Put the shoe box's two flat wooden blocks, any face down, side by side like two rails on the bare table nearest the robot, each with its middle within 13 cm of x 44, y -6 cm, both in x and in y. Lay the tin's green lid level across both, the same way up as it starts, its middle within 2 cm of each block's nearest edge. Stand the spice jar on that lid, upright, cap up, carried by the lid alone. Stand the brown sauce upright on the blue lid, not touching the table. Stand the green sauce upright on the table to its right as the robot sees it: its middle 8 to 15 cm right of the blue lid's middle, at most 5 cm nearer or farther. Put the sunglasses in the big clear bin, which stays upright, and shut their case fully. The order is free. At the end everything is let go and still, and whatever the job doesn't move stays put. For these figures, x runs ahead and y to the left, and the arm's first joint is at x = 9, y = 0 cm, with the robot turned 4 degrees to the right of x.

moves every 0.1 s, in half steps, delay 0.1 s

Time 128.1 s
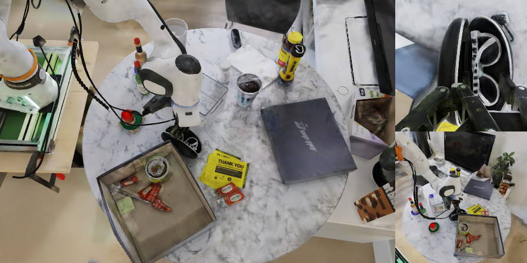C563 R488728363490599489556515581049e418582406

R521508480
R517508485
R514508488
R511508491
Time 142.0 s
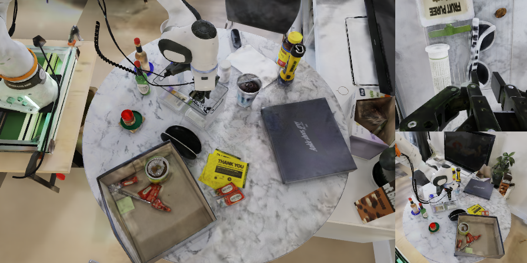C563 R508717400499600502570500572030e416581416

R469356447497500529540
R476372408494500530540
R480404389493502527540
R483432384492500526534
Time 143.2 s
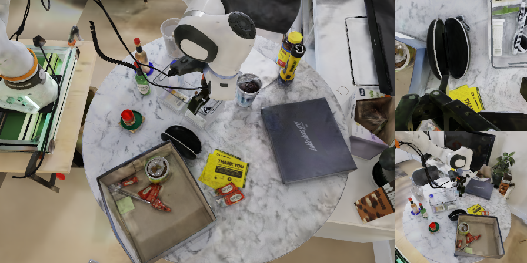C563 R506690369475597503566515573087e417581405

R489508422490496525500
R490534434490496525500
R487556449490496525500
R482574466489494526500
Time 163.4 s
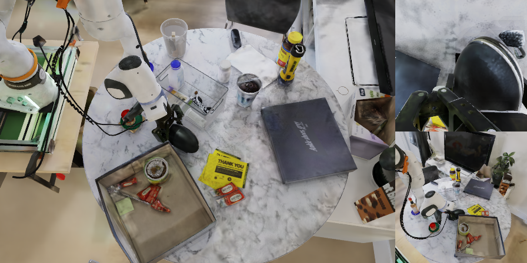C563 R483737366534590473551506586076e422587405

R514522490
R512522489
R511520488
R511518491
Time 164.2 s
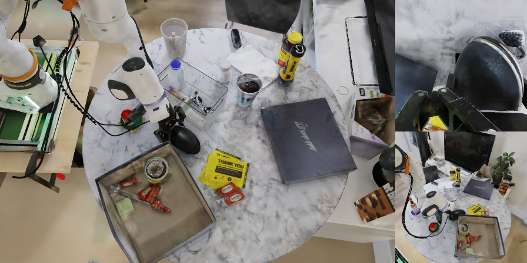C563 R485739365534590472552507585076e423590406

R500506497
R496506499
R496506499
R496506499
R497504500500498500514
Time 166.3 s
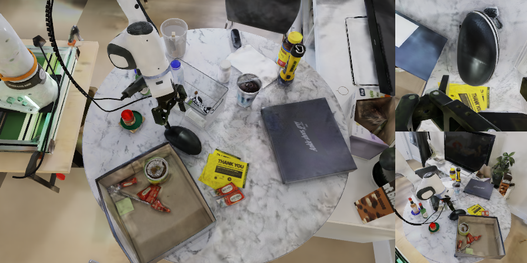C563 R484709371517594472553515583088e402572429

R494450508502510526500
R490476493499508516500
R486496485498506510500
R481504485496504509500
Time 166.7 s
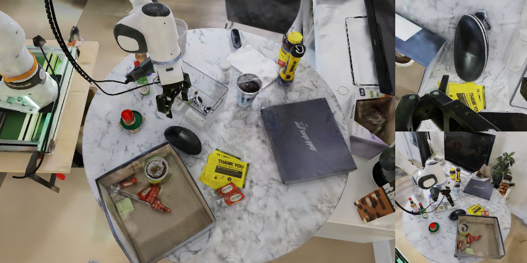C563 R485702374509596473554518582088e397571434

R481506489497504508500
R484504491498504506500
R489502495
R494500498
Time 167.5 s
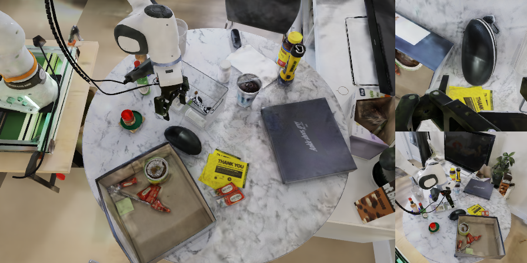C563 R483703372505596471555521581088e397571435

hold
hold
hold
hold
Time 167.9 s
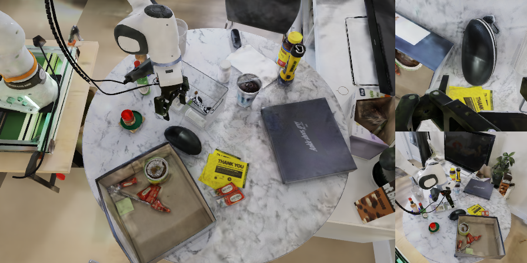C563 R483703372505596471555521581088e397571435

hold
hold
hold
hold
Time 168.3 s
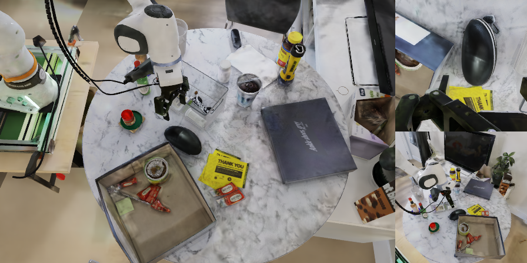C563 R483703372506596471555521581088e397571435

hold
hold
hold
hold
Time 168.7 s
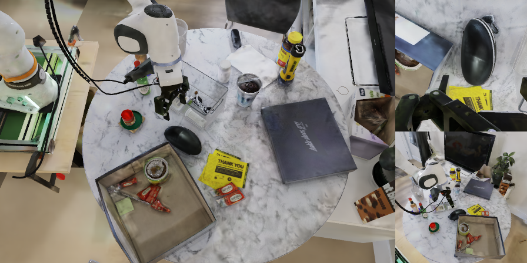C563 R483703372506596471555521581088e397571434

done
